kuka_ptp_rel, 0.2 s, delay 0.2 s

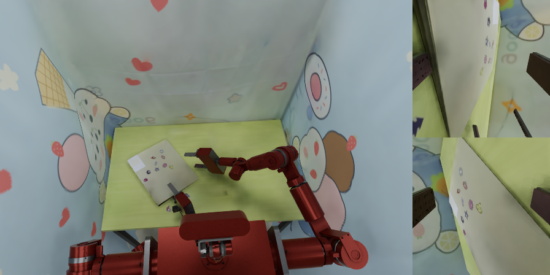R joints -162 -110 125 -80 -32 20 -101, 525 63 63, 38 76 -52, -23 -46 -85, 94. L joints 69 111 150 80 66 -102 17, 360 163 57, 80 52 -31, 28 14 95, 93. Camera -98 20 1218, 55 -3 -84, -7 -100 -1

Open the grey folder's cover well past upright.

L: PTP_REL {A1 -0.41, A2 0.09, A3 0.02, A4 -0.36, A5 -0.65, A6 0.97, A7 -0.25}
L: GRIP(94.0)
